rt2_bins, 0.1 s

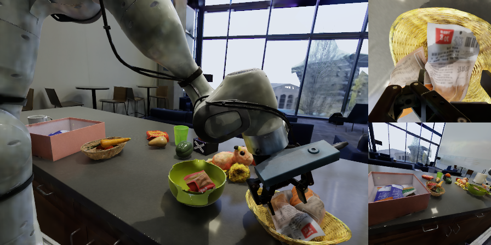R 325 -529 92, 17 -39 -90, -40 81 -43, 76. Camera -127 -444 382, 89 39 -23, 41 -91 4

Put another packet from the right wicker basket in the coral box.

0 128 128 128 128 128 128 35
